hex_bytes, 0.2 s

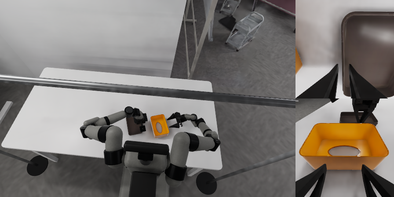R 191 1223 542, -91 37 -20, -21 0 98, 62. L -36 1251 556, 1 100 2, -98 1 -21, 19. Camera 1275, 1 85 53, 100 -2 0

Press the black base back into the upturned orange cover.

8008008008008008004DA7F68007F18038007F9C80
